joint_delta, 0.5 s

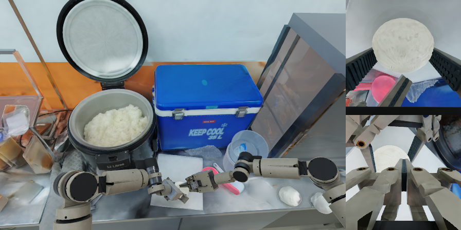R joints -2 99 141 61 -55 16 -65, 415 65 66, 21 62 -76, 84 28 46, 0. L joints -29 89 41 -91 70 -29 -29, 409 78 22, 30 -36 -88, 77 64 0, 74. Camera 52 180 988, 66 -8 -75, -8 -100 4

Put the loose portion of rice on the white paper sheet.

R512483504520499501499541 L472477473485477468518497
